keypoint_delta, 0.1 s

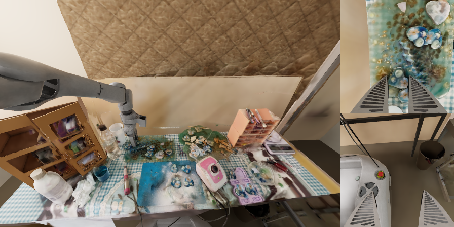R 367 816 -28, -2 87 49, 100 3 -2, 119. L -227 598 514, 0 100 0, 4 0 -100, 49. Base. Camera 618, 0 58 81, 100 0 0

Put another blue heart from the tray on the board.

L502489499499499504500499495 B500500500
